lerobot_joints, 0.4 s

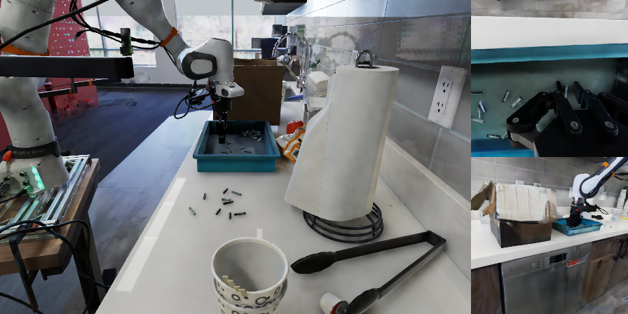R joints 2 22 1 -118 0 141 21, 591 35 16, 0 1 -100, 32 95 1, 26. Camera 383 -968 380, 23 89 -39, 97 -25 0
{"j1.pos": 2.1, "j2.pos": 21.5, "j3.pos": 1.0, "j4.pos": -118.5, "j5.pos": 0.0, "j6.pos": 141.3, "j7.pos": 21.1, "grip.pos": 30}

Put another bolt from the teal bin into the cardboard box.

{"j1.pos": 2.2, "j2.pos": 21.6, "j3.pos": 1.0, "j4.pos": -118.5, "j5.pos": -0.1, "j6.pos": 141.2, "j7.pos": 21.4, "grip.pos": 26}
